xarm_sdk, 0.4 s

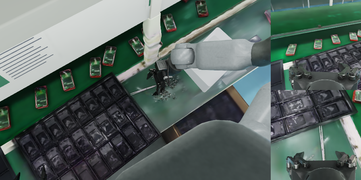R 405 -269 60, 11 34 -93, 97 -23 3, 89. L 302 321 224, 79 -24 -57, -29 -96 1, 89. Camera 114 -9 1080, 29 -17 -94, -51 -86 0
right.set_servo_cartesian([405.4, -269.3, 59.7, 178.1, -20.9, 77.3])
right.set_gripper_position(850)
left.set_servo_cartesian([301.5, 320.6, 223.9, 179.4, -55.4, -16.4])
left.set_gripper_position(850)

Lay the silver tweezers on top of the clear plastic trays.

right.set_servo_cartesian([393.5, -247.2, 36.6, 179.9, -20.0, 79.1])
